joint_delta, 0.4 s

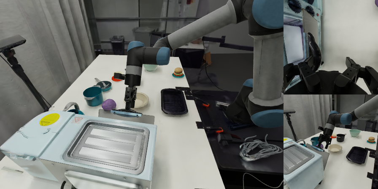R joints -196 -67 98 -117 -56 -8, 637 100 132, 9 56 -82, -13 -81 -57, 85. Camera 575 564 564, 1 -80 -60, -100 -1 0

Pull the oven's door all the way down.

R472513517496512464500
